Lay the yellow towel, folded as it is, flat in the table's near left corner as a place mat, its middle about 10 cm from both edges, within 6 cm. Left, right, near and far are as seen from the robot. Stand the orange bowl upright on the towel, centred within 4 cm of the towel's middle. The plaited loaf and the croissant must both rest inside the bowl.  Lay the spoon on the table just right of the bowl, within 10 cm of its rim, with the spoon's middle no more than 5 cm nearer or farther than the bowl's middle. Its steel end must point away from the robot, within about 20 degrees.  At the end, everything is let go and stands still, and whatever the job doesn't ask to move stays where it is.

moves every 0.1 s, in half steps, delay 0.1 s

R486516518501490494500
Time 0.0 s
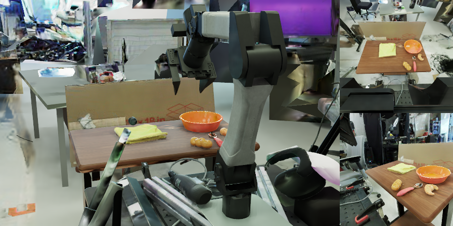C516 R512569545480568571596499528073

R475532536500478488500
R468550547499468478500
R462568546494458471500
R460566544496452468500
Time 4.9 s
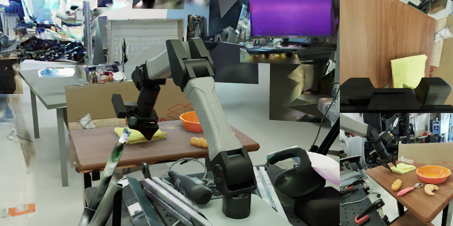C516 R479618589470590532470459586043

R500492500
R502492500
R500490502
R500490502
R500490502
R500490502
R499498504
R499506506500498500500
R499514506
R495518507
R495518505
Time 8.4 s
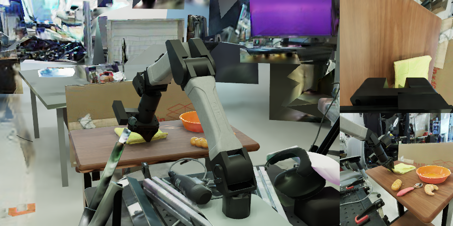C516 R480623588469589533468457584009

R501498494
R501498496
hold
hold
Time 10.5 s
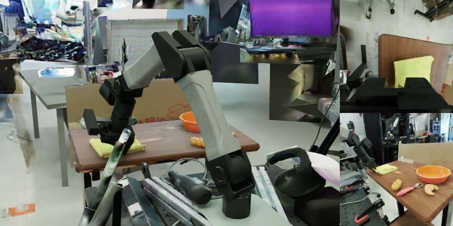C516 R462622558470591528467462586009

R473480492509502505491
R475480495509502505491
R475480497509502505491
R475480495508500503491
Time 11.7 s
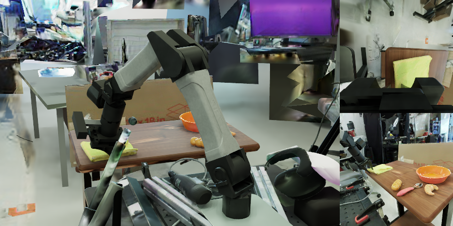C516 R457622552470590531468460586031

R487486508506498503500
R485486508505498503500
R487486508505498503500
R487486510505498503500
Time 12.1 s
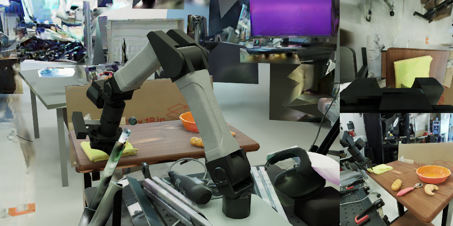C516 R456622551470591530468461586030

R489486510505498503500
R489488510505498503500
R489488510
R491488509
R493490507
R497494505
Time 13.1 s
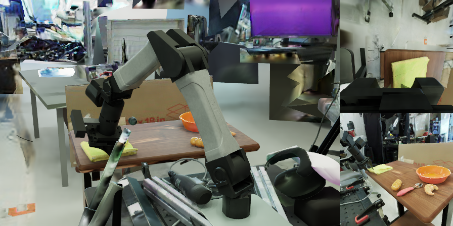C516 R455620552469590532468459585030

R507466481
R527440472502504500500
R546422468502510498500
R569444491501514494500
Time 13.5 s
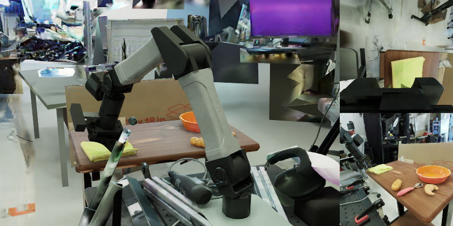C516 R456613550467589533468457585030

R587478514499520492500
R597510529496522488500
R611526542494524485500
R609526544494522485500
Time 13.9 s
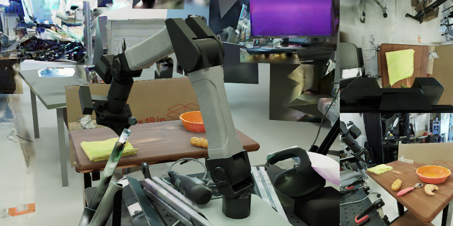C516 R463603554469587538475454585030

R601522543496518486500
R572520527494512489500
R569520529496512488508
R571518535496514488508
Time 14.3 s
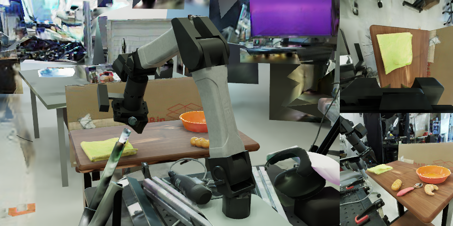C516 R476603561475588541481454587031

R581514550496516488505
R566516540497514490500
R564524542497514490505
R568536541494514489505
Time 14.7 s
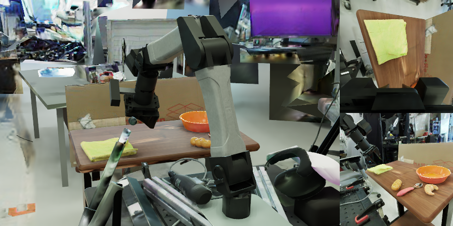C516 R485600568479587544486452587038

R580536552492516489500
R568538539492514489500
R568538537492514489506
R568538539490514489506
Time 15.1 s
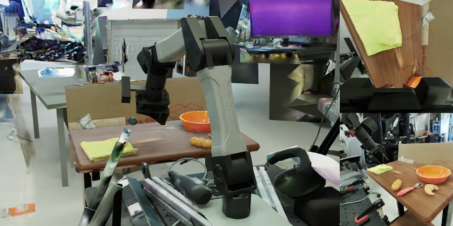C516 R493600576483587547491451587043

R577538550490516489500
R565540536490514489500
R567540533492514489506
R570540537490514489506
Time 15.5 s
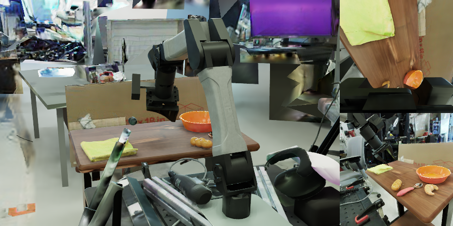C516 R502599583488586549496450587048

R579540548490516489500
R569542535490514489500
R569544533490514489500
R565544534489514491500
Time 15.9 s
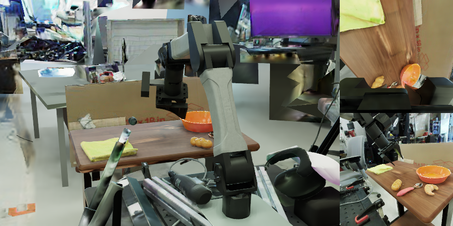C516 R511598590493586551501449586053

R568544541491514491500
R569546533491514491500
R560552526489512491500
R549556520487510494500
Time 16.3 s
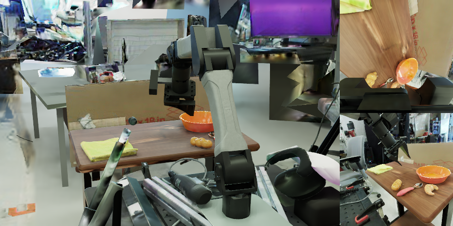C516 R518597597498585552505448585053

R541558517489508493500
R540558511487508494500
R538556509487508494500
R536554509489508493500
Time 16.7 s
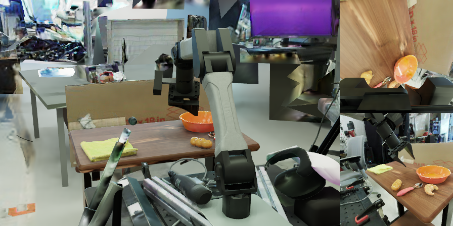C516 R522599601500585552506448585053

R535554507489506493500
R535556505487506496500
R535556505487506496500
R531556502487506496500
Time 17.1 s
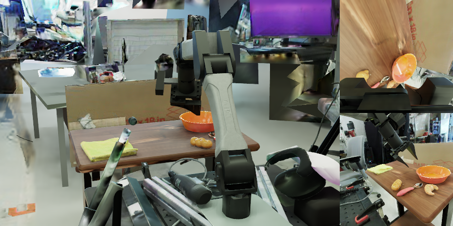C516 R524599603501585553507447585053

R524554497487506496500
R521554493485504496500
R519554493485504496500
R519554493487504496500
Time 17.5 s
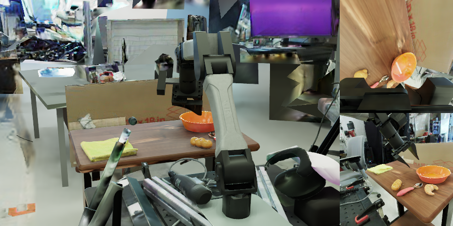C516 R525599604501585553507447585053

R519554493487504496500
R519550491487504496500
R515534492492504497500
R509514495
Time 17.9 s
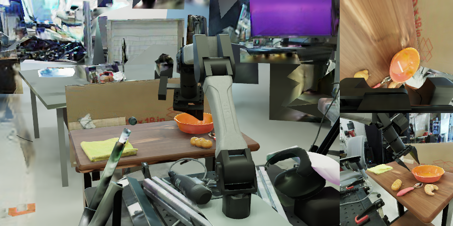C516 R527605604503587549508451587053

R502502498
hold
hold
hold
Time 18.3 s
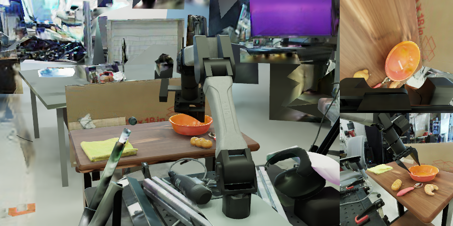C516 R528606603504588548508452587053

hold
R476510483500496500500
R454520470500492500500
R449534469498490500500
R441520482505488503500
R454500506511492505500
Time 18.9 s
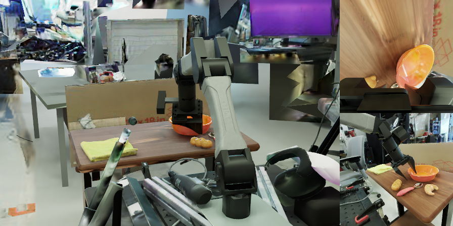C516 R524616599504590544505456590053

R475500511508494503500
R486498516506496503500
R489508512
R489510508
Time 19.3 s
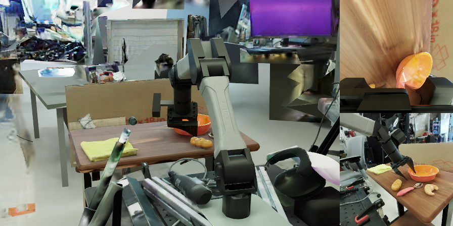C516 R521617601502588547503453588053

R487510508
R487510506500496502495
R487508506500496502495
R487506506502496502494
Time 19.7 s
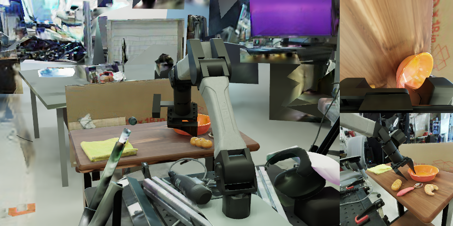C516 R521618601502588547503453588048

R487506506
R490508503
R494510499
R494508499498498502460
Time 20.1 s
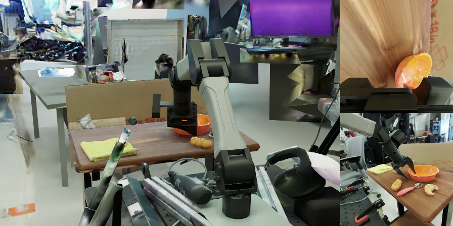C516 R521618602502587548503452587046

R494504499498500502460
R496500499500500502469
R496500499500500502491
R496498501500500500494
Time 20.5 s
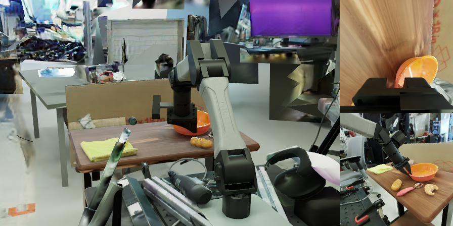C516 R521619602502588548503452588007

R498498500500500500494
R498498500500500500494
R498484500
R498468500
R498448500
R499426506
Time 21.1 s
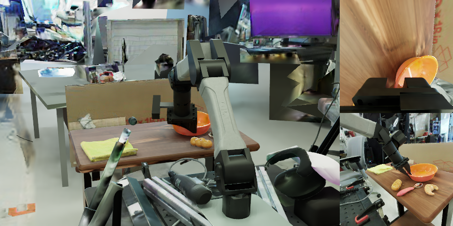C516 R521619600502589545502455589007

R498416514510500503494
R497414521512500502494
R498428516512500502494
R498436516512500502494
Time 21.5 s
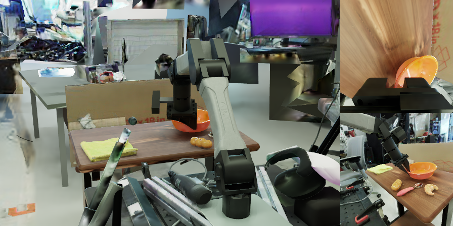C516 R520615600502590543502457590007

R498446514512502502494
R498446514512502502494
R498446514512500502494
R500446514512500502494
R499450510510500503494
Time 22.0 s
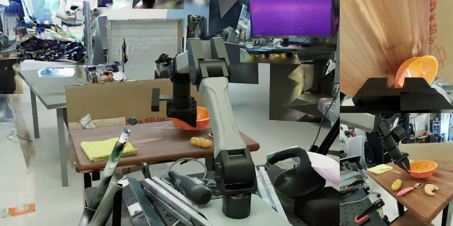C516 R520613601502590544502456590007

R501456508508500501494
R501462506508502501494
R501474504506500501494
R502488502
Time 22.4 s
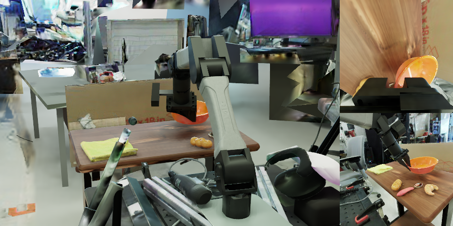C516 R520608602501588547502453588007

hold
R502510500
R502510500
R502510500
R502510500
R502510500
R502510500
R502508500
R500508498
R500508498
R477508481498498498494
R454508462496494499494
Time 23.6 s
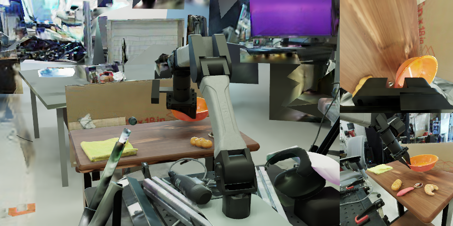C516 R520606602501587549503451587007

R435508440494488499494
R426498429494486499494
R428482433496486501494
R435476438498488500494
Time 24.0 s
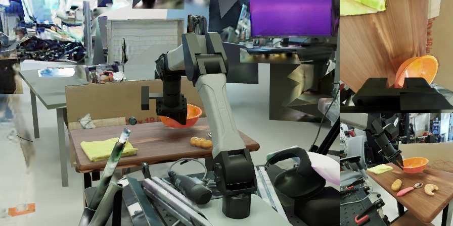C516 R509609594498589545495455589007

R437480438498488500494
R437488434496488499494
R436494432494488499494
R438494430494488499494
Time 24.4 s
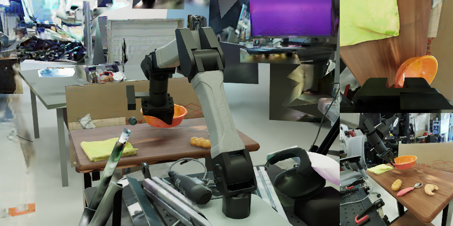C516 R497607586493590544486456589007

R440494429494490499494
R442492427494490497494
R442492427494490497494
R444494427494490497494
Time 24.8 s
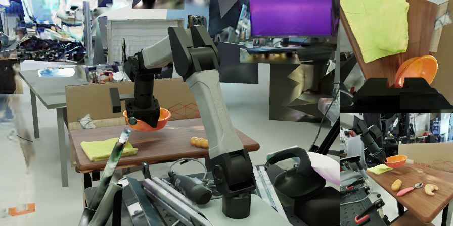C516 R485606577490591541478458588007

R446496429494490497494
R448496430494490497494
R448496430494490497494
R448500430494488497494
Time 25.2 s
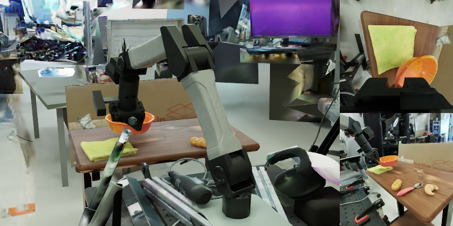C516 R473606567487592537470461587007

R446506431494488497494
R449508434494490497494
R462528445494492497494
R474546457494494497494
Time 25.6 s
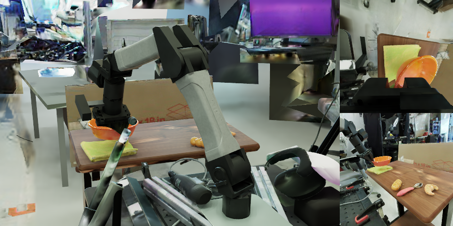C516 R462607558484593534461463584007

R494556473494500497494
R507562479493502495494
R512554482491502493494
R513546480491502491494
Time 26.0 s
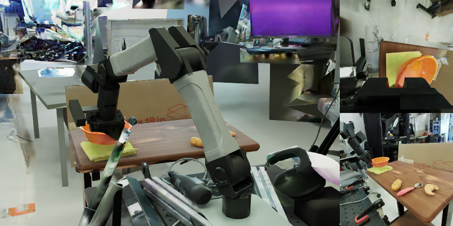C516 R458610556481592534460461583007

R512542482491502493494
R512542482491502493494
R512542482491502491494
R512542482491502491494
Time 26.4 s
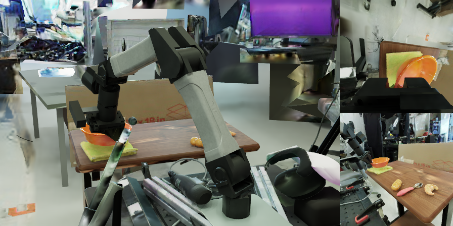C516 R458611556481592534460461583007

R510538485491502493536
R508528487493502495536
R505514491497500496529
R501504496500500498508
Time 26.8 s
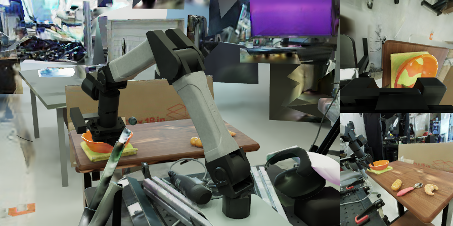C516 R460615554484594531460465585039

hold
hold
hold
hold
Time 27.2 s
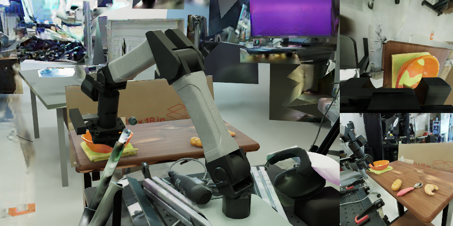C516 R460615554484594531460465585043

hold
R501484504503500504500
R499466504505500505500
R497440506510500511500
R493412509514500516500
R493396509517500520500
R491384509519500522500
R495408507514500516500
R497436505510500513500
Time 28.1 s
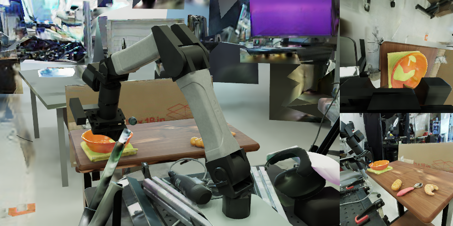C516 R459607554479591536462459583043

R499454504507500509500
R499458504507500507500
R499458504507500507500
R499458504507500507500
R499460504507500507500
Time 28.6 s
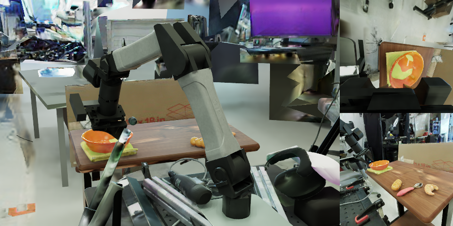C516 R459605554478590537462457582043

R499468504505500505500
R500482502
R498496502
hold
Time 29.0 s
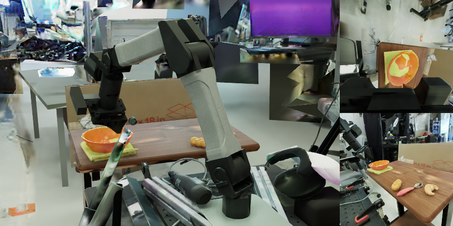C516 R459600554476589539463454581043

R496500503
R496500503
R496500503
R496498503
R496500503
R496500503
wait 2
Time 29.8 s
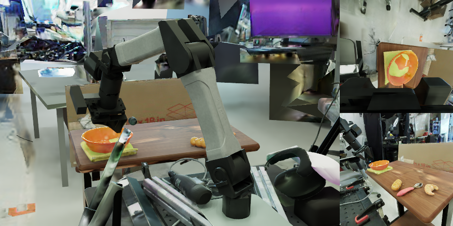C516 R458600555476589539464454581043

R500504502
R500504500
R500504500
R527508506497506506500
R556510515493514511500
R558512508493512509500
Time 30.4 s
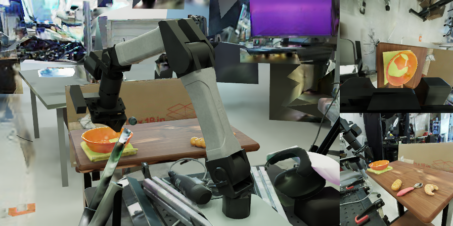C516 R459600556475588540465453581043

R577510506488518514500
R577504506487522522500
R571502501487520522500
R575504502485524524500
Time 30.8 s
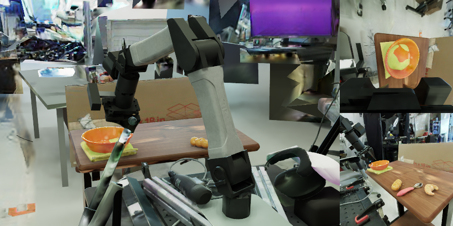C516 R470601560473588539476455586043

R575510500483524526500
R566512495485522522500
R572512498483524524508
R572510496483524526508
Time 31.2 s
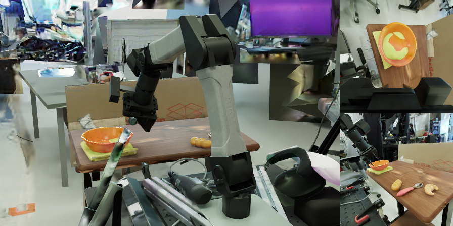C516 R482602563469587538493458591044

R566510495485520524505
R570510497485522526507
R568510497486522528507
R562510494485520524505
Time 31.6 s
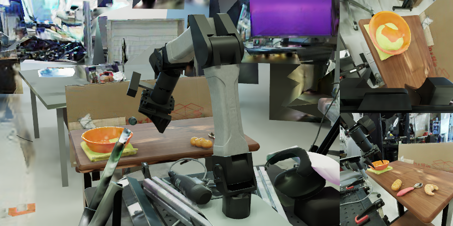C516 R494603566465586537509464593055

R566508495485522526508
R566508495483524526508
R560510494485522524505
R566512493483522524507
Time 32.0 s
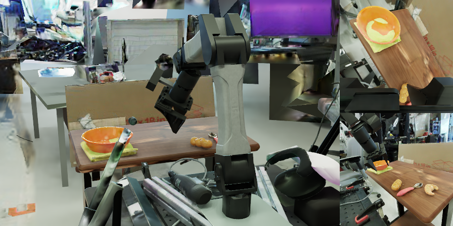C516 R506603569460584537526471592066

R566516495481522527507
R558516496483520526500
R557516506485522526500
R550520509485520524500
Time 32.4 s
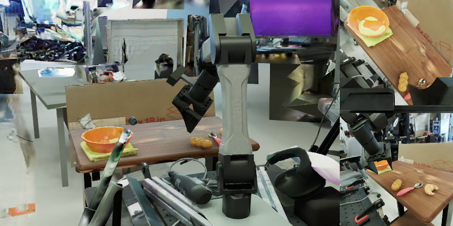C516 R518603570456581538540480589073

R548522510485518524500
R537520505487514520500
R527520504488512516500
R519520506490508514500
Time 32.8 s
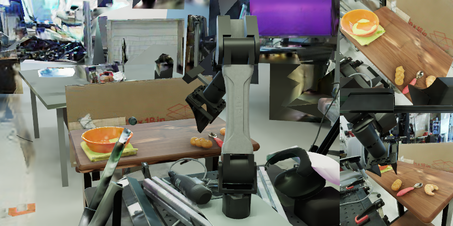C516 R527605572452579538550489586073

R519520506492508513500
R521522503491508511500
R519522504491508511500
R515520504491506509500
